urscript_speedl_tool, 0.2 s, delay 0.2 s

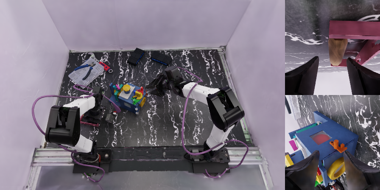R 33 858 533, -62 64 45, 57 76 -29, 43. L -327 939 407, -25 97 5, -19 0 -98, 47. Camera 962, -1 87 50, 100 1 0

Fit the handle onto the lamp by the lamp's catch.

speedl(in_tool([0.000, 0.000, 0.000, 0.00, 0.00, 0.00]), a=5) # right
rq_move(129) # right
speedl(in_tool([0.002, -0.001, 0.006, 0.00, 0.00, 0.00]), a=5) # left
rq_move(115) # left
